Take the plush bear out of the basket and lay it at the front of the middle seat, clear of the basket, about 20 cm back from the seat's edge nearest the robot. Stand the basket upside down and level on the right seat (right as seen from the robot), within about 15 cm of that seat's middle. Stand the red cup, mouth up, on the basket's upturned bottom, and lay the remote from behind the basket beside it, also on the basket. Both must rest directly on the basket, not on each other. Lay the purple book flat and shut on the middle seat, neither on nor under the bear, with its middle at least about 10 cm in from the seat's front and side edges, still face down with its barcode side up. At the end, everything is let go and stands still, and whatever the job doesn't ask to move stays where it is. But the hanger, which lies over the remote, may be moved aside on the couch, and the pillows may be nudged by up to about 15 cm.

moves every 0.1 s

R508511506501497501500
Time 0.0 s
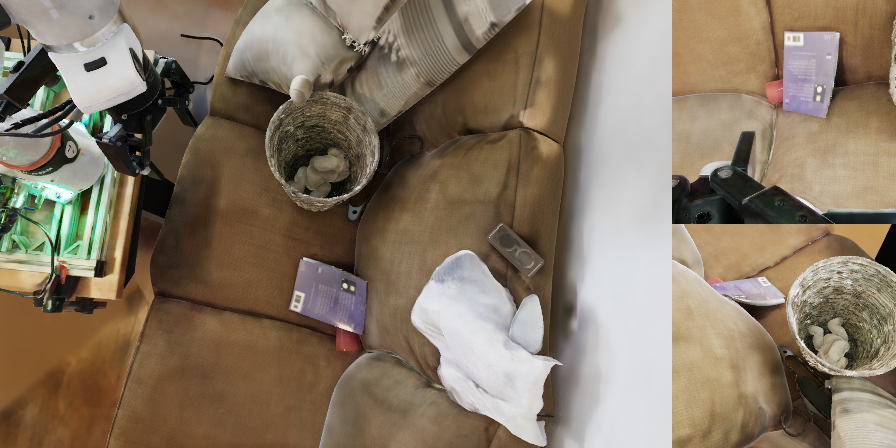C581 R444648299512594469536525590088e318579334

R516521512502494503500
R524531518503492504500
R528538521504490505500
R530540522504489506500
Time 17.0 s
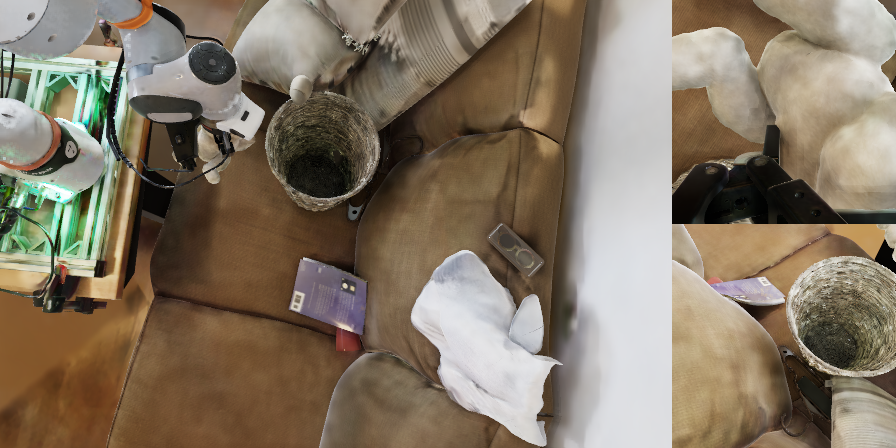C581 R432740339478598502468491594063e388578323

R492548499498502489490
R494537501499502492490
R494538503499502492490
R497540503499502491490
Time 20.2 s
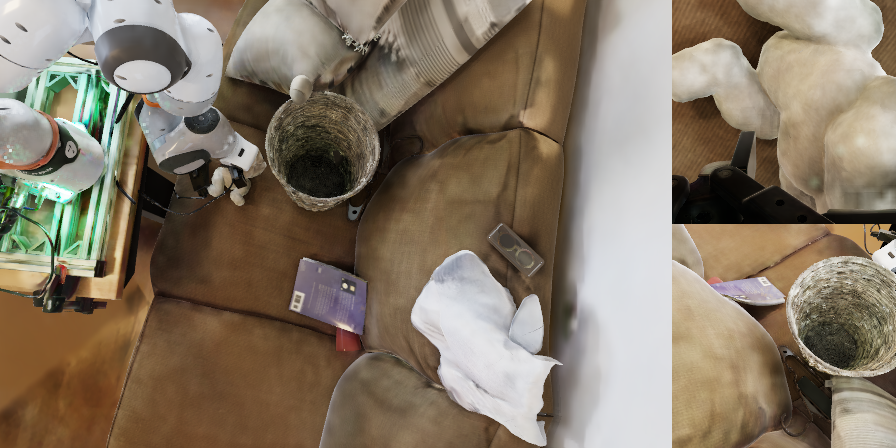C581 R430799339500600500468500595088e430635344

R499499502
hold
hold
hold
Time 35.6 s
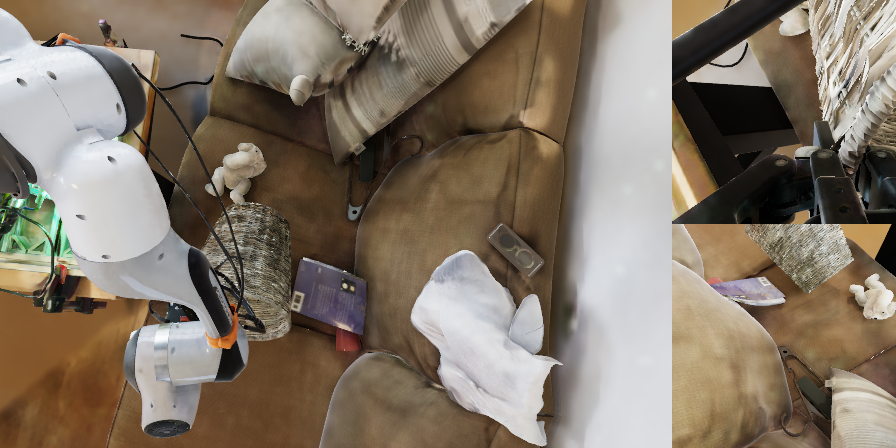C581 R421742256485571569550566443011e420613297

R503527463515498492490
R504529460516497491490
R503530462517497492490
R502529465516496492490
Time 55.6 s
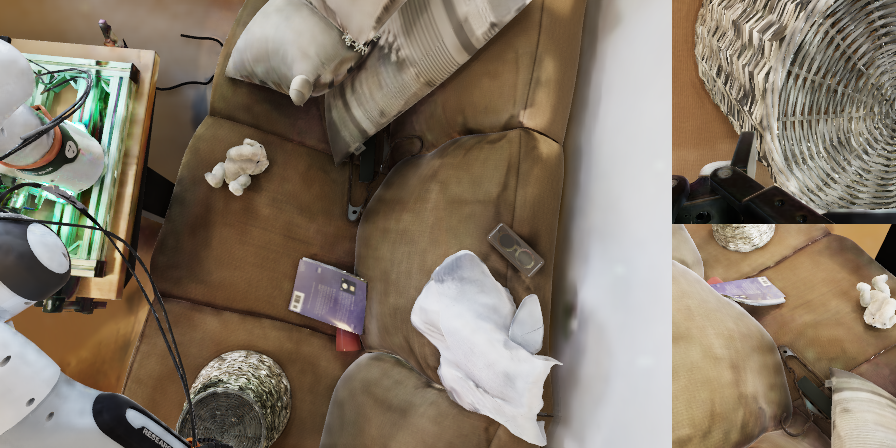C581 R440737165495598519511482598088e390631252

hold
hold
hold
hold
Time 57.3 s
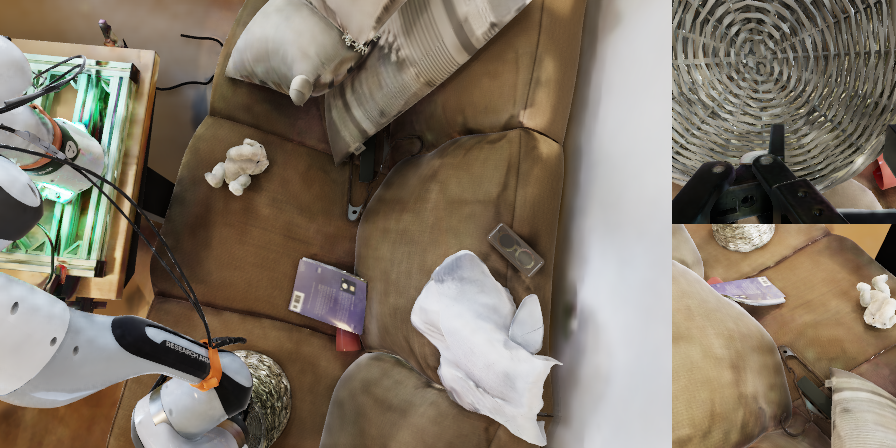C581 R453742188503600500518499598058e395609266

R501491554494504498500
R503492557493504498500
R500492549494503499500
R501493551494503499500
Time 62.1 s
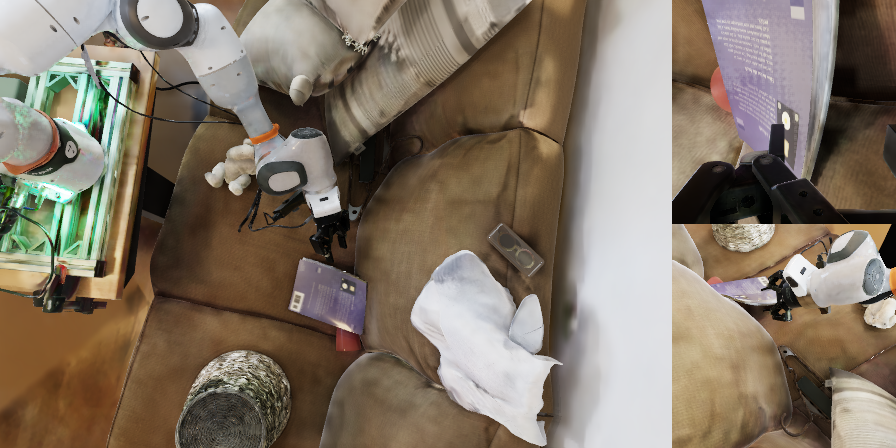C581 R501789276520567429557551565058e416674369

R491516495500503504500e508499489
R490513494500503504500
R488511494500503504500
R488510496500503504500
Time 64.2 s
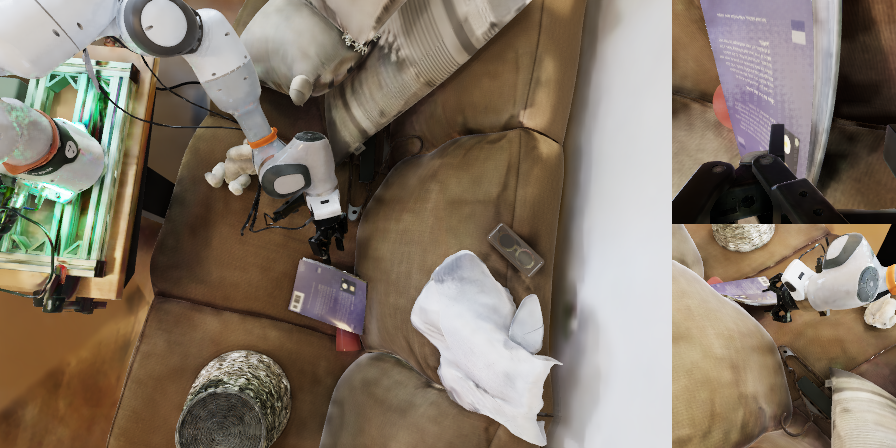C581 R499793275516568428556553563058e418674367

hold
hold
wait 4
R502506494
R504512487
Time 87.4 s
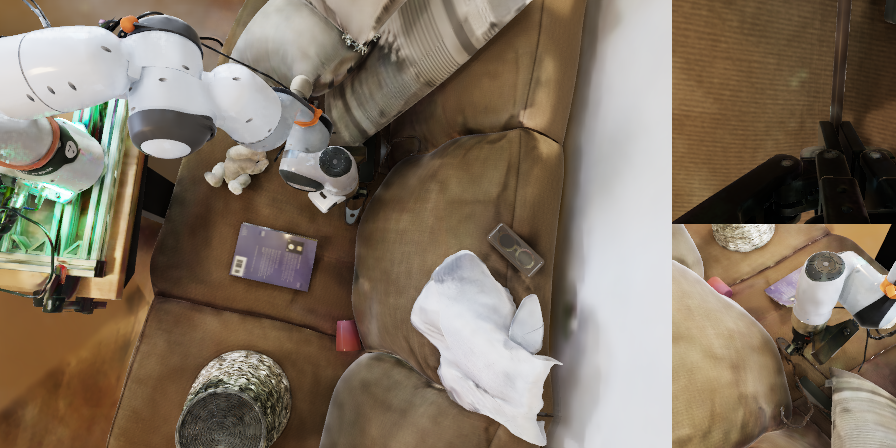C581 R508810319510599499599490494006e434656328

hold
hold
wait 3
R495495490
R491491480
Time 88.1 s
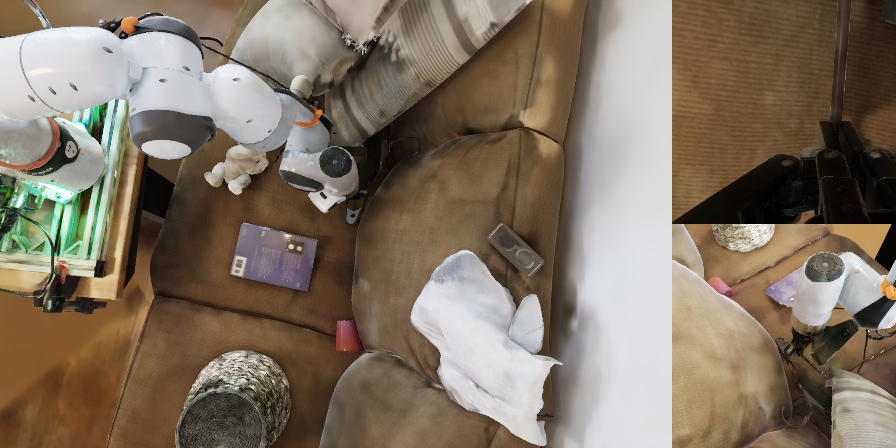C581 R508811318511599499599489494006e434657327

R485486468
R478482459
R476479462
R475476462
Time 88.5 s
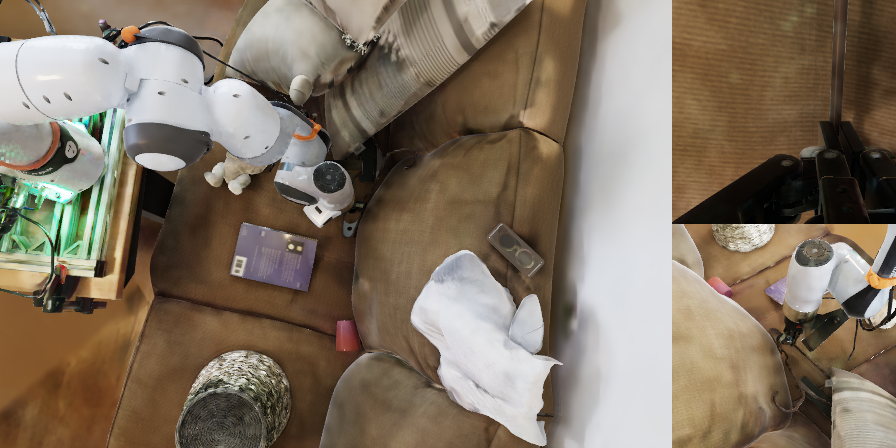C581 R505810308511599498599489494006e435654322

R475474459
R474475459
R473477457502501502494
R473479456502501502494
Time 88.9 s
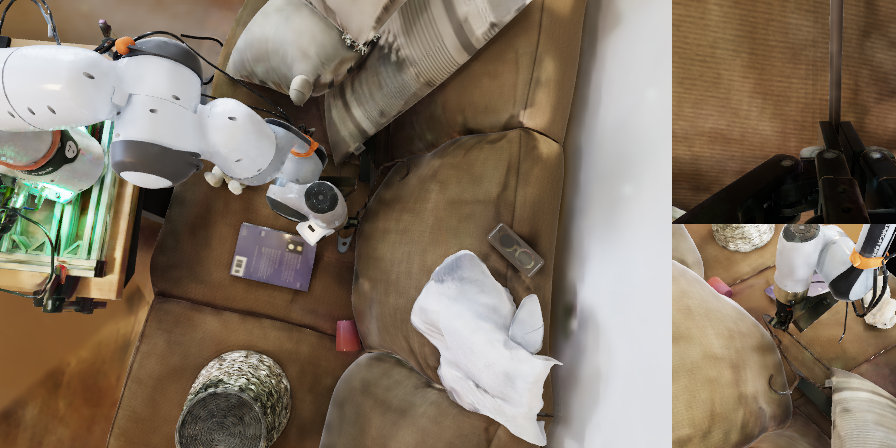C581 R501806296511599498599489495006e434650314

R473481454502501502494
R476483462
R475484458
R474485454
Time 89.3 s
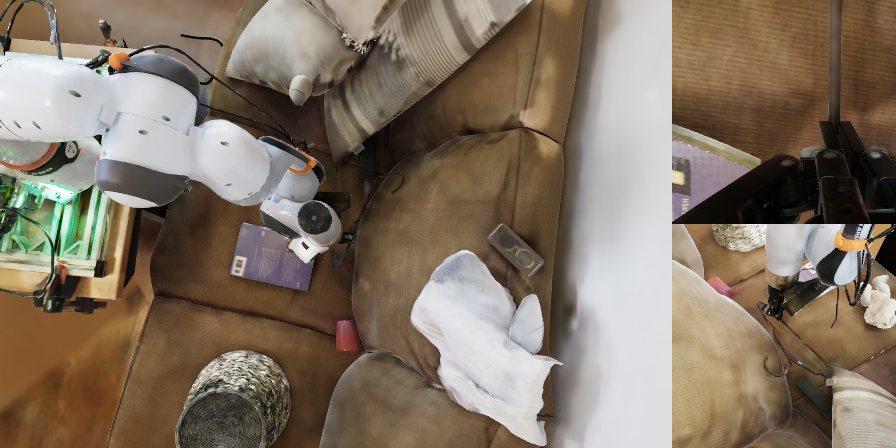C581 R497804286511599499599489494006e433647306

R473485450
R477486461
R478488461
R480489464
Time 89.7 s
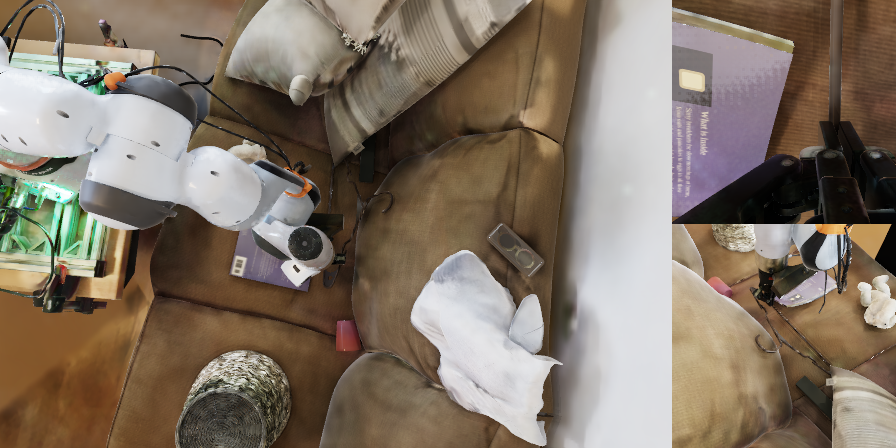C581 R493803272510599498599490493006e431646298

R481490467
R485500469
R490509474
R494512482
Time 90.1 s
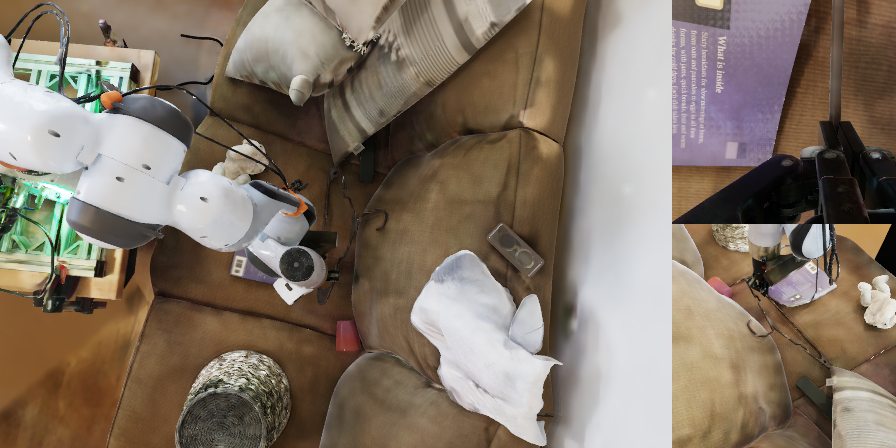C581 R489803261510599497599490492006e429646292

R499519488
R501522492
R502522494
R502521494
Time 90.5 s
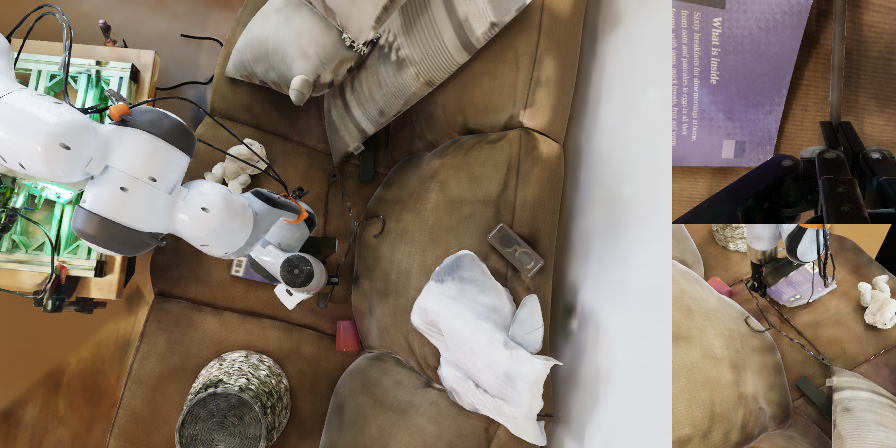C581 R489808259510599498599489493006e428651290

R501518494
R501515494
R500514495
R500513495
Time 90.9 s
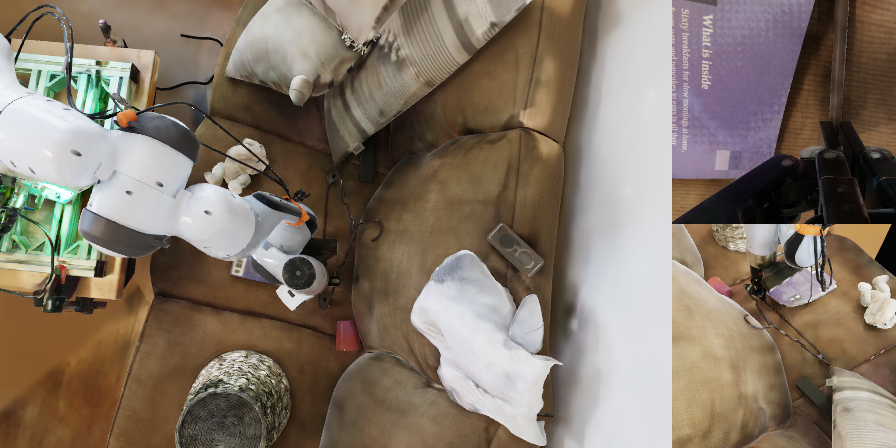C581 R490812259510599498599490493006e428656290

R500510496
R500509496
R500508496
R499506496501500500528
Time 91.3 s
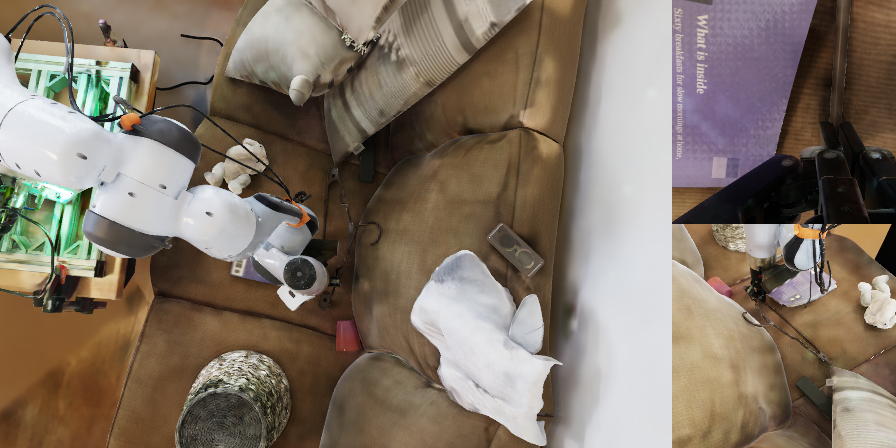C581 R490814259510599498599490493007e428658289

R499505496501500500528
R499503496501500500527
R499502498501499500517
R498502499502499501508
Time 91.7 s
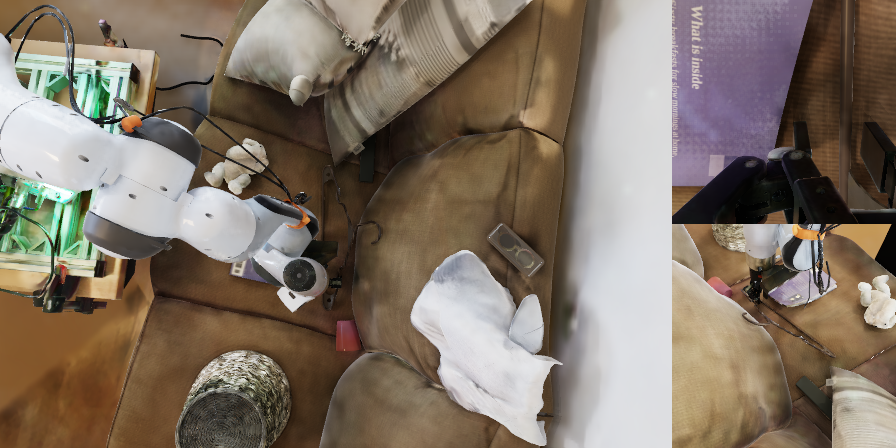C581 R490815258511599498599489493034e428659289

R498502500
R498501500
R498501500
R498501500
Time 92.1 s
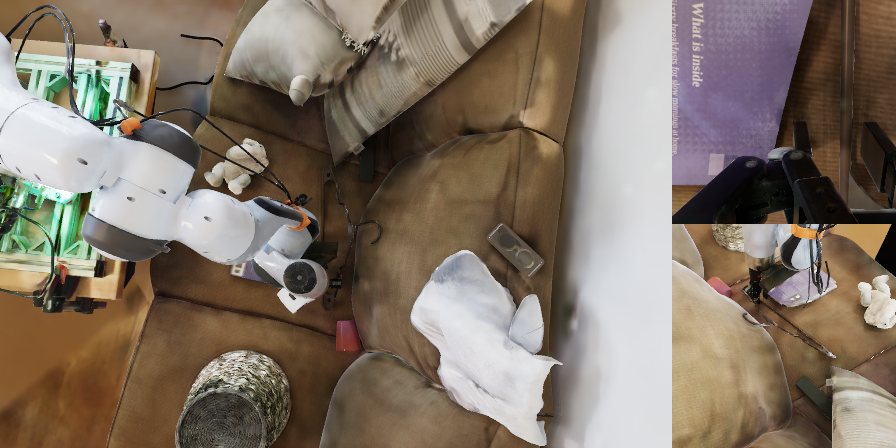C581 R490815258510599499599490493034e427659288

hold
hold
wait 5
R498486501
R496472501
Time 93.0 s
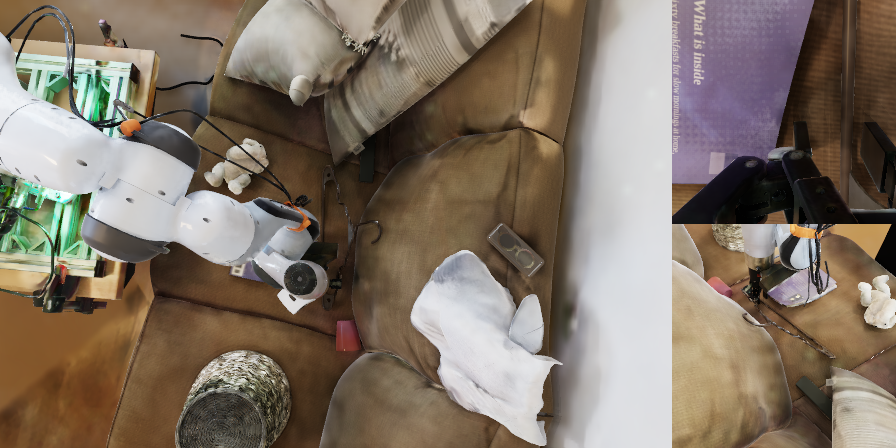C581 R490815258510599500599490493034e427658288

R494451503
R493431505
R496426518501500500522
R497429531502500500522
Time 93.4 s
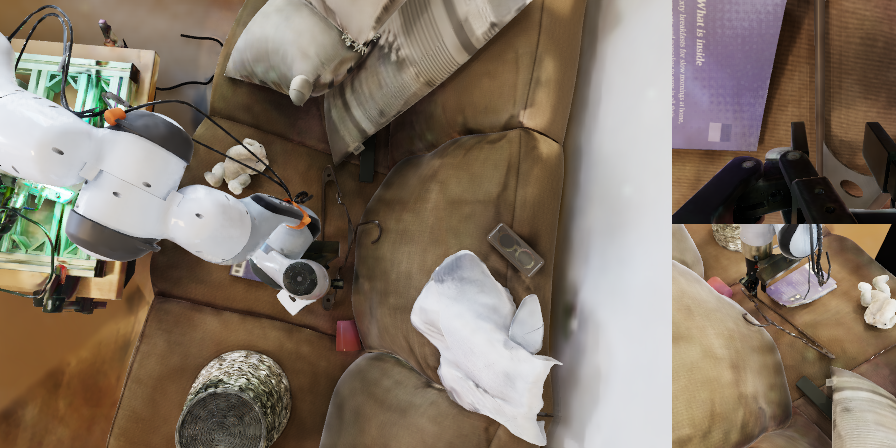C581 R491803258511599500599489494041e427648288

R499446545503500501519
R500463552503500501509
R503476554503501501500
R501483539502503501500
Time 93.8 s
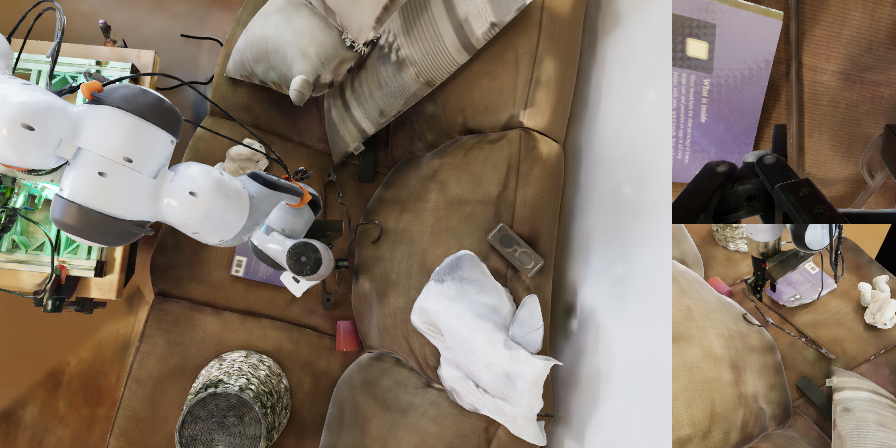C581 R494795272510599504599490497056e428638292

R503486537501503501500
R506486536502504500500
R509485542502504500500
R508485535502504500500
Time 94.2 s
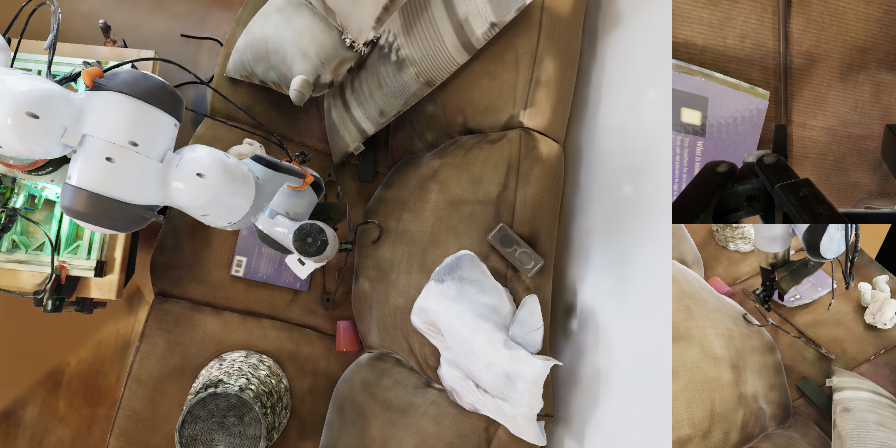C581 R496795283510599506599490497056e430638297

R509485537502504500500
R510485539502504500500
R512485543503504500500
R510486534502504500500
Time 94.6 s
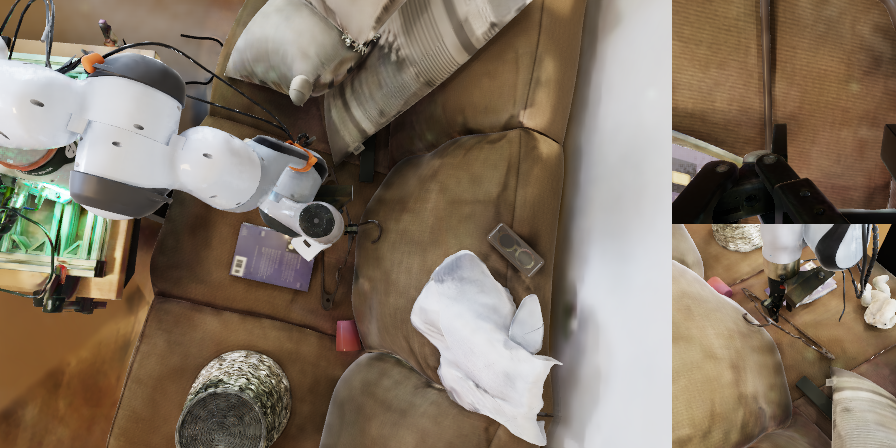C581 R499794295510599509599490497056e431638302

R511486535502504500500
R514487537503504500500
R517487542503504500500
R515487534502504500500
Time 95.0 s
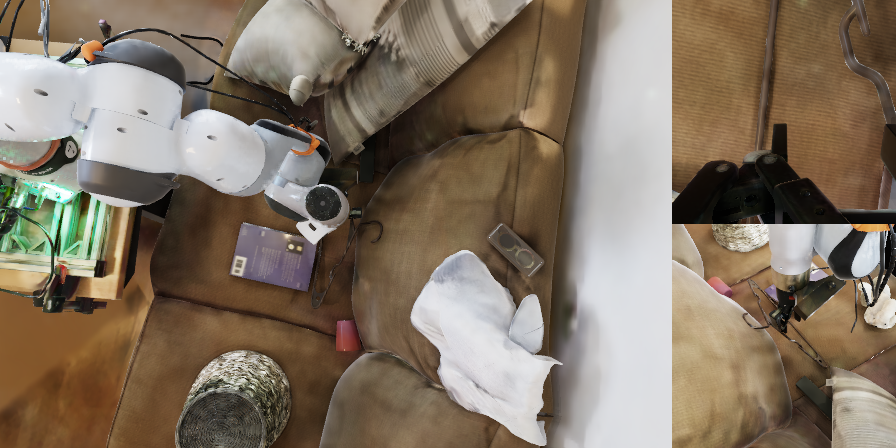C581 R502793305510599512600491497056e432637306

R518491535502504499500
R519494537502504499500
R521498541503504499500
R517500531502504500500
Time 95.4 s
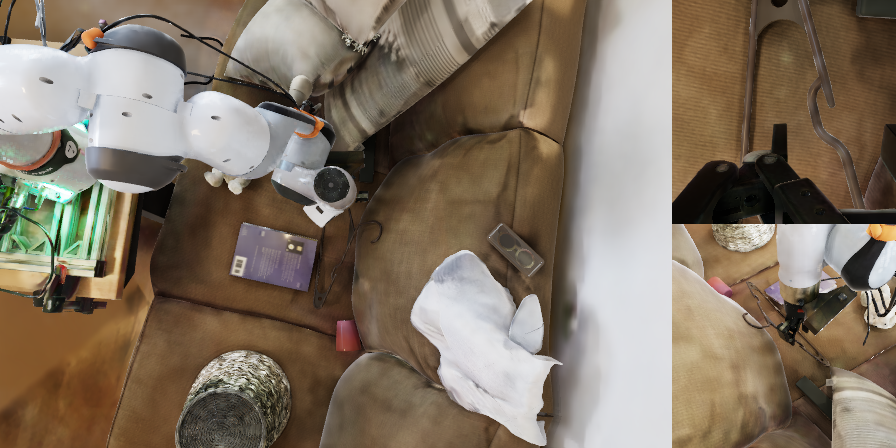C581 R506792316510599514600491497056e433638311

R519507531502504499500
R521512532502504499500
R524516534502504499500
R522514529502504499500
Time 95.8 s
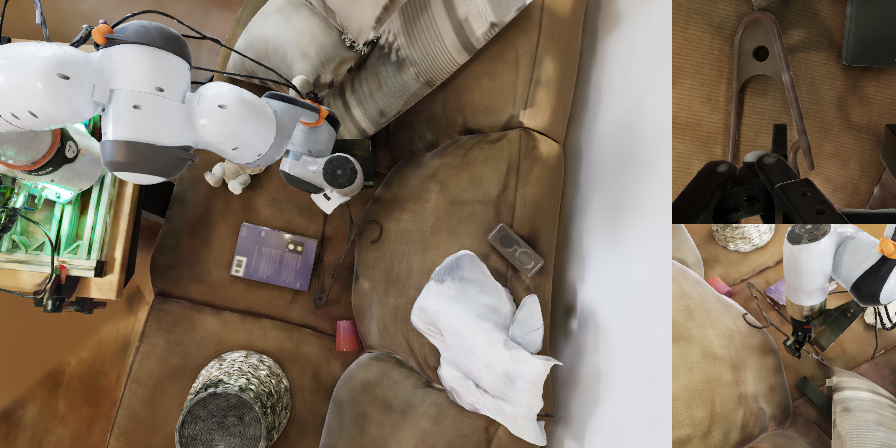C581 R510795325509598516600491497056e434643315

R522513526502504499500
R520512522501504499500
R519510520501504499500
R518509518501504499500
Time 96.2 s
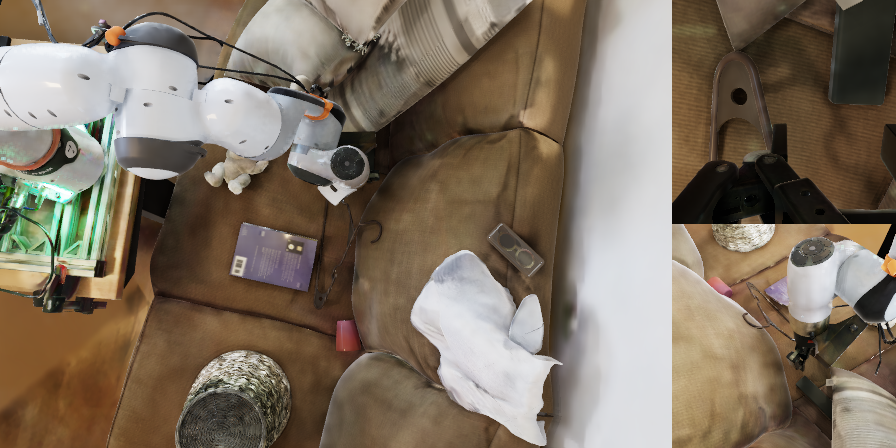C581 R514799332509598517600491497056e435649319

R516508516501504499500
R513505511501504499500
R512504510500504499500
R511503509500504499500
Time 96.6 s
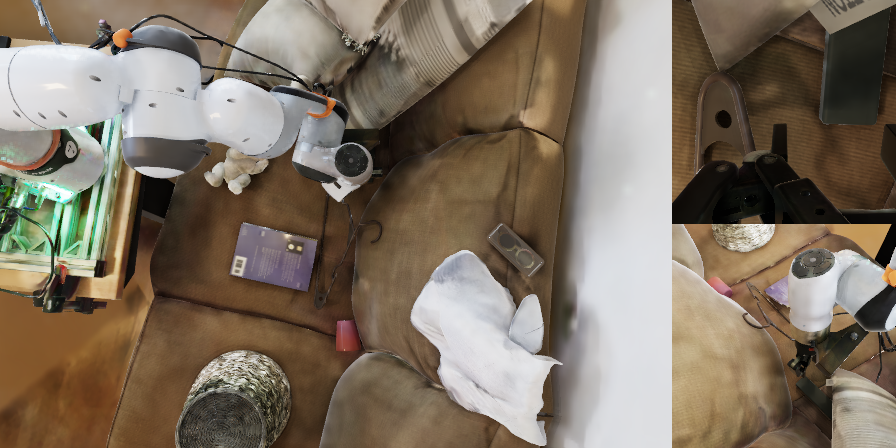C581 R516802335510598518600491497056e435653320

R511502510500504500500
R510502511500504500500
R510502510500504500500
R509501507500504499500
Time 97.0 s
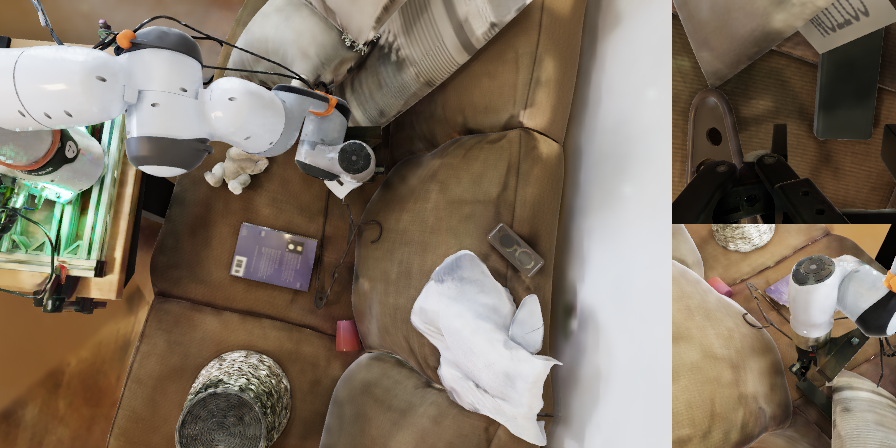C581 R517803337510598519600491497056e435655321

R507500505500504499500
R506499503500504499500
R505498503500504499500
R505497503500504499500
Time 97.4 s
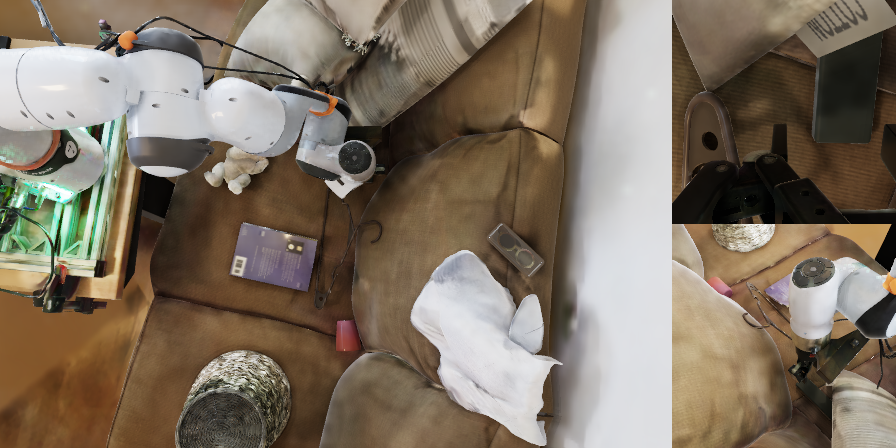C581 R518804337510598519600491497056e435656321

R505497503500504499500
R505497503
R503498502
R502499500
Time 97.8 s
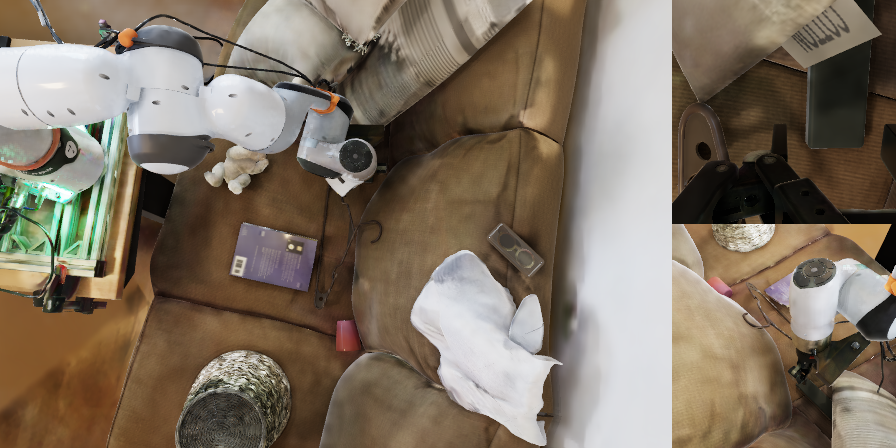C581 R519803338511598519599490494056e435656322

hold
R500499498
R500499498
hold
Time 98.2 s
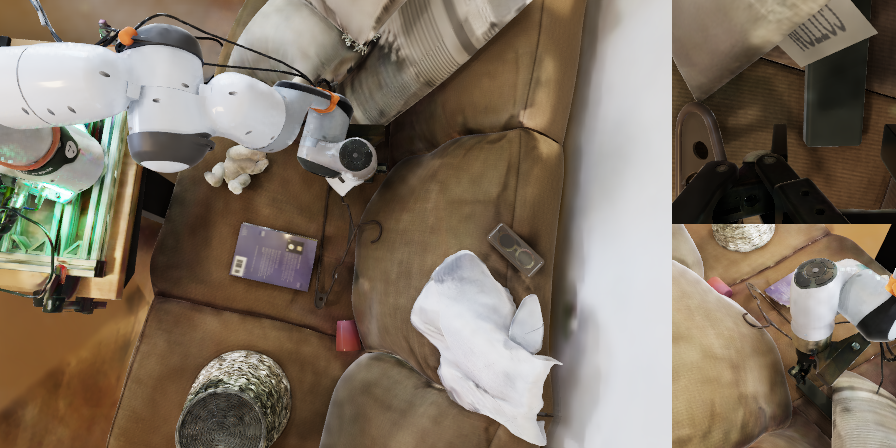C581 R519803338511598518599490493056e435656323

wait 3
R501507502
R503514503
R506525506500499499500
R511534508
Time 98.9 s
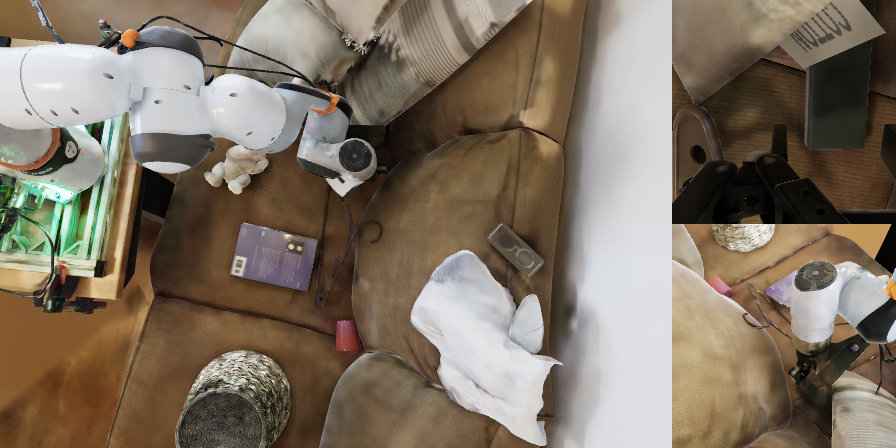C581 R519806338512598518599490493056e434659323

R513538509
R513539508
R512534506
R511529504
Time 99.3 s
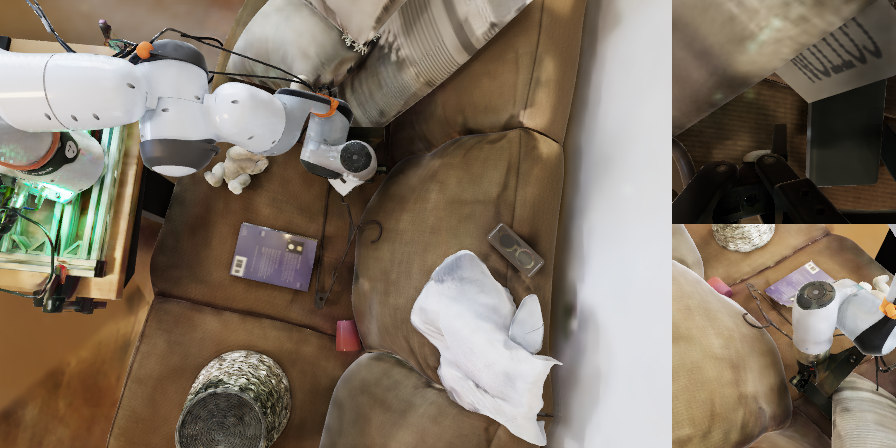C581 R521815341513597519599489493056e432670325

R510522502
R508517501
R506513500
R504510500
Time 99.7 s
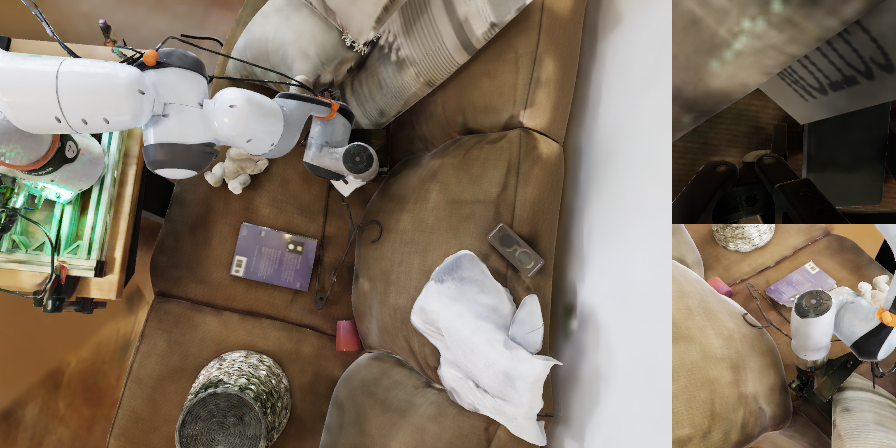C581 R522819342512597519599489493056e431677326

R504508499
R504508499
R503508499498499499460
R503507499498499499460
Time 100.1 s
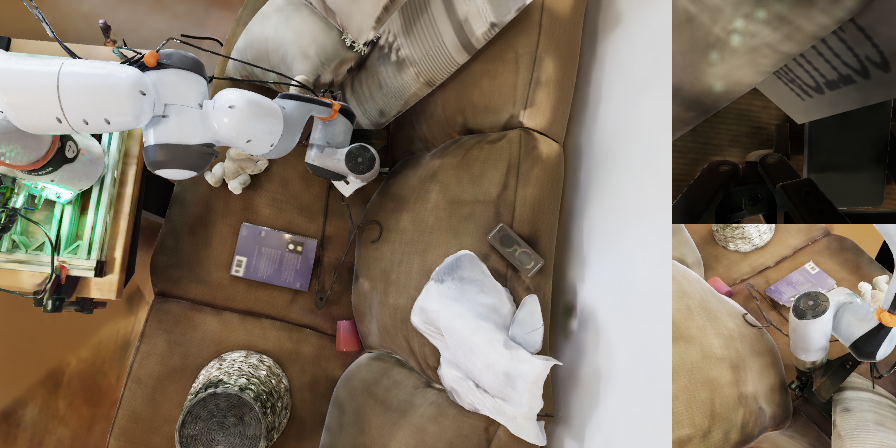C581 R522819342510598520599491494049e430678326

R504507499498499498460
R504505498498499496460e498507501
R504505498498499496460
R504505498498500496460
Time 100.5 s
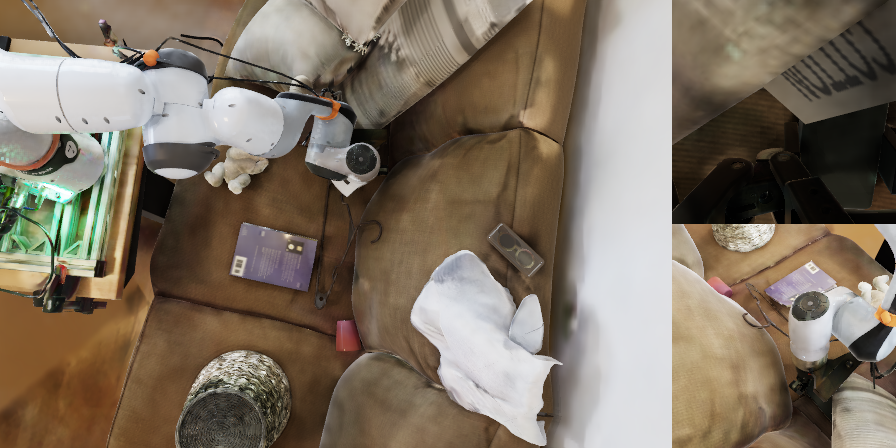C581 R522819342509598519599492494044e431677326

R504505498498499496490
R504505498498499497490
R504505498499499497490
R504505498499499497490
R503500496499501497490
R501495494498502497490
R498487490498504497490
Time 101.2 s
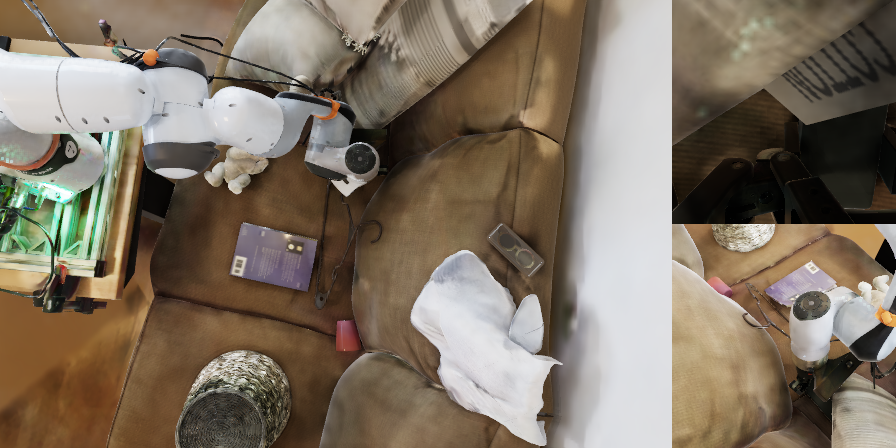C581 R522819342511598519599490493044e431676326

R494480486499506497490
R487474479499511499490
R478471476500514501490
R473470477501515502490
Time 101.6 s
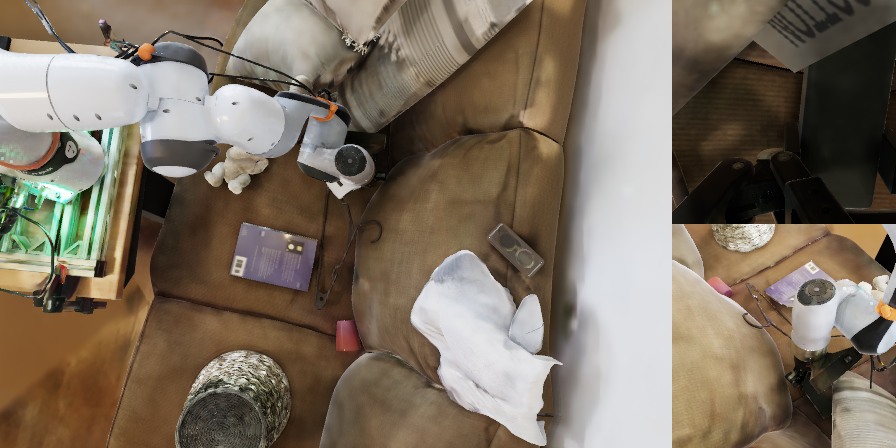C581 R521815336517597516597486482044e433670325

R470470480501515503490
R472473486501512503490
R475477492501509503490
R481481498501505503490
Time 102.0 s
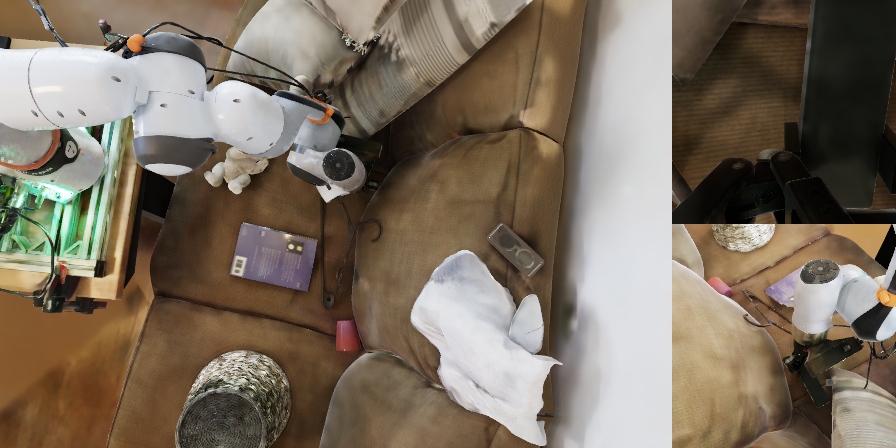C581 R516811330518597513595486471044e434661323

R486485501502503502490
R490488502
R493490503
R494491503
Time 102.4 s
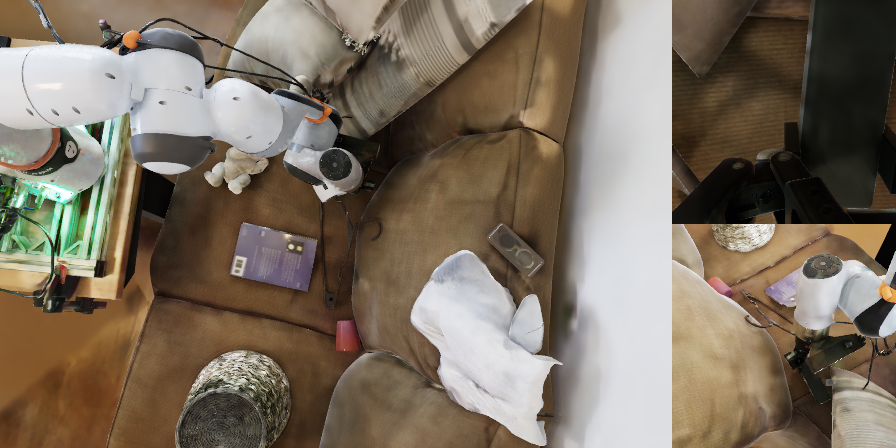C581 R514809330518598513594487469044e435658323

R495491504
R497492503
R498494502
R499496501
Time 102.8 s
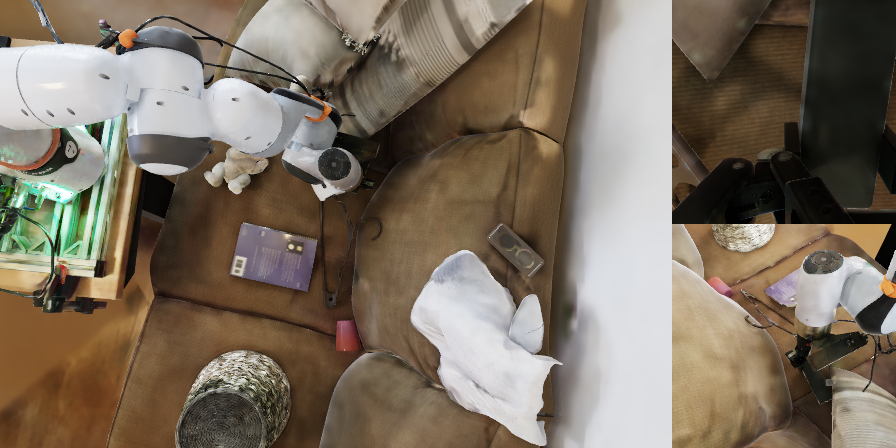C581 R513807331517597514594488468044e435656322

hold
hold
R500503500
R501503500
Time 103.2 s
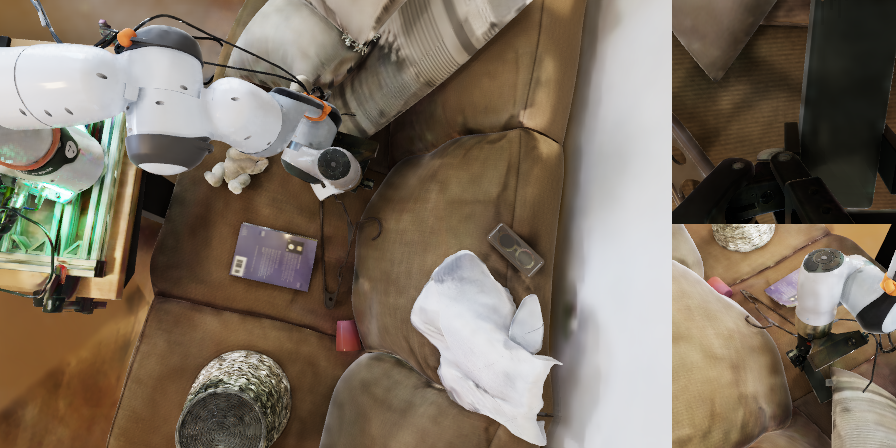C581 R513807331517597515594489468044e435655322

R501502499
R501502500
R502502500
R502502500
R502502500
R502502500
R502502500
R502502500
R502502500
R502502500
R502502500
R501502500
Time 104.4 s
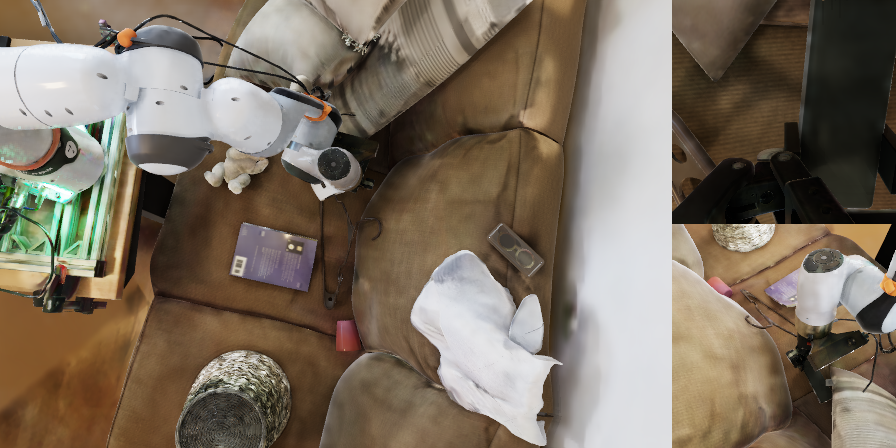C581 R513807331517597515594488469044e435655322

R501502500
hold
hold
hold
